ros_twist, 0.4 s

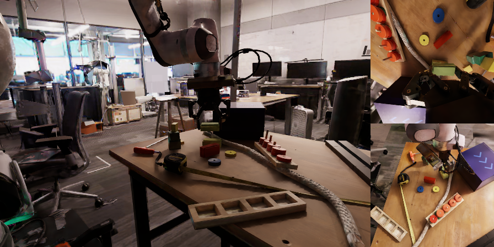R 631 231 69, 2 0 -100, -66 75 -1, 64. Camera 64 -311 258, 63 75 -22, 76 -65 -3

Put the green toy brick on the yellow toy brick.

twist: {linear: {x: 0.011, y: 0.006, z: -0.025}, angular: {x: 0.00, y: 0.00, z: -0.12}}
gripper: {position: 0.024}
